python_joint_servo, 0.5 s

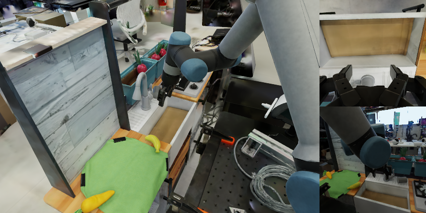R joints -219 -45 103 -156 -83 140, 600 -276 99, 18 2 -98, -3 100 1, 71. Camera 259 379 663, 38 -67 -63, -87 -49 0
arm.servo_j([-3.825, -0.780, 1.796, -2.718, -1.442, 2.440])
arm.gripper.move(0.071)

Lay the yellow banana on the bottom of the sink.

arm.servo_j([-3.582, -0.917, 2.026, -2.741, -1.569, 3.178])
arm.gripper.move(0.059)
